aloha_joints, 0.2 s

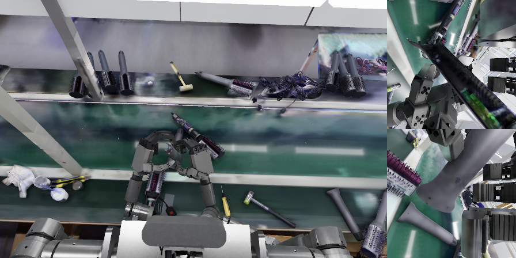R joints -101 111 -154 70 31 58 155, 417 50 211, 25 86 -45, -96 18 -20, 31, tips -58 -68 135, -70 -117 137, -36 -110 118, -6 -90 65. L joints -62 -113 -80 98 -142 -47 -61, 402 76 274, 6 -94 -34, 99 0 17, 65, tips -58 75 134, -69 146 128, -49 175 130, -11 105 33. Camera -14 -9 1227, 48 -1 -87, 3 -100 2
[-1.091, -1.968, -1.396, 1.703, -2.487, -0.822, -1.065, 0.51, -0.058, 0.075, 0.134, -0.069, 0.146, 0.128, -0.049, 0.175, 0.130, -0.011, 0.105, 0.033, -1.771, 1.945, -2.682, 1.221, 0.535, 1.021, 2.698, 0.25, -0.058, -0.068, 0.135, -0.070, -0.117, 0.137, -0.036, -0.110, 0.118, -0.006, -0.090, 0.065]

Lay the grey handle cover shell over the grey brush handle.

[-1.082, -1.938, -1.407, 1.760, -2.483, -0.789, -1.108, 0.52, -0.057, 0.076, 0.134, -0.069, 0.146, 0.128, -0.049, 0.175, 0.130, -0.011, 0.105, 0.032, -1.771, 1.945, -2.682, 1.221, 0.535, 1.021, 2.698, 0.23, -0.059, -0.068, 0.135, -0.070, -0.117, 0.137, -0.036, -0.110, 0.118, -0.006, -0.090, 0.064]
